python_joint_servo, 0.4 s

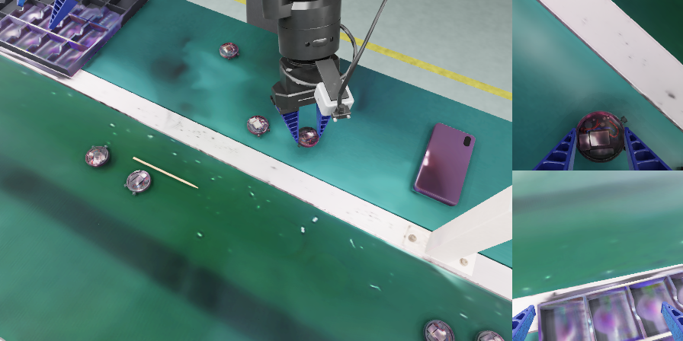R joints 2 -9 2 -121 -14 56 -94, 439 -218 99, 81 13 -57, 15 -99 -1, 103. L joints 13 17 -13 -135 -12 105 15, 211 316 37, 19 38 -90, 89 -45 0, 41. Camera 500 492 535, -31 -33 -89, -74 67 1
right.servo_j([0.035, -0.164, 0.031, -2.105, -0.236, 0.970, -1.641])
right.gripper.move(0.103)
left.servo_j([0.219, 0.293, -0.224, -2.354, -0.202, 1.831, 0.258])
left.gripper.move(0.041)

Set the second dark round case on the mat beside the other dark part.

left.servo_j([0.262, 0.280, -0.373, -2.373, -0.297, 1.838, 0.172])
left.gripper.move(0.028)
